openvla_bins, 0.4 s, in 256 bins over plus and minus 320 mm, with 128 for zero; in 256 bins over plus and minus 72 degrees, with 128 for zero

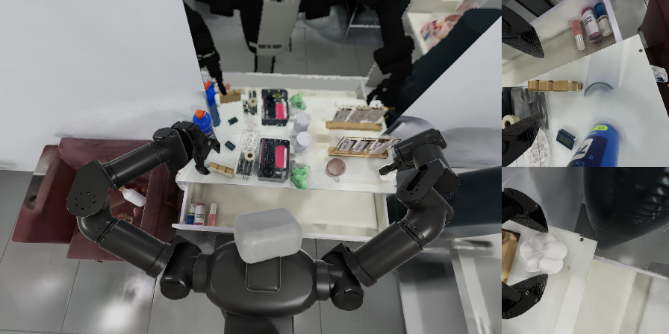R 629 26 1039, 1 36 93, -98 21 -7, 72. L -156 -15 989, 24 42 87, 35 -88 33, 92. Camera 1018, 0 -36 -93

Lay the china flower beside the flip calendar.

128 130 134 128 128 128 88 128 128 128 128 128 128 254
